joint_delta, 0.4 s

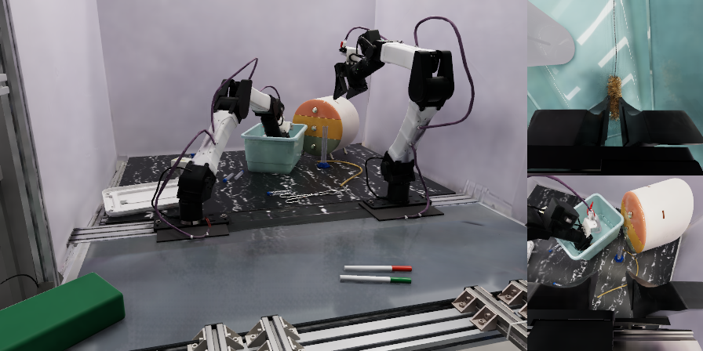R joints 3 64 72 -38 -16 -7, 323 -246 299, 82 31 -49, 35 -94 -1, 58. L joints -37 140 120 -42 7 1, 432 -45 35, 32 -39 -86, -66 -75 9, 16. Camera -997 335 456, 93 -21 -31, -22 -98 0

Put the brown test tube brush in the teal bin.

L503521530499499504484
